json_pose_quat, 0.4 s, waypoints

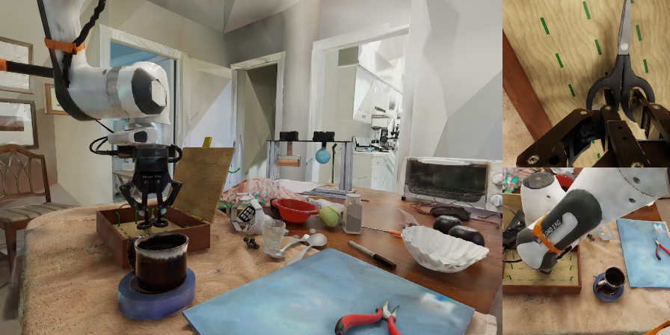R 399 178 54, -1 -6 -100, 93 -37 1, 19. Camera 166 -401 233, 68 73 -9, 74 -68 3
{"arm": {"position": [0.399, 0.178, 0.054], "rotation": [0.022, 0.828, 0.560, -0.021], "gripper": 0.019}}

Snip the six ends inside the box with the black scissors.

{"arm": {"position": [0.400, 0.187, 0.034], "rotation": [0.011, 0.830, 0.558, -0.012], "gripper": 0.009}}
